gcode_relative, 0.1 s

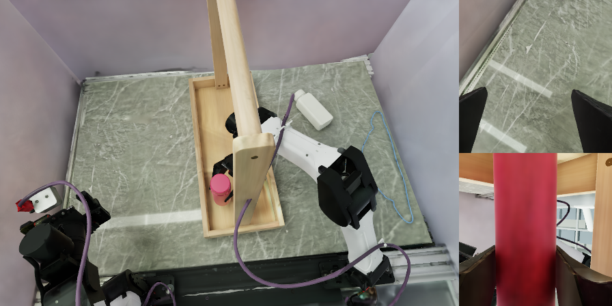R 239 52 121, -48 50 -72, -70 -71 -2, 53. L 204 414 181, 79 43 -44, 48 -88 0, 86. Camera 46 33 833, 40 -2 -92, -8 -100 -2

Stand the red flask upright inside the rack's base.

T1 G91 G1 X-0.3 Y0.0 Z-3.1 A-0.2 B0.0 C0.0 S13.3
T2 G91 G1 X0.0 Y0.0 Z0.0 A0.0 B0.0 C0.0 S86.1
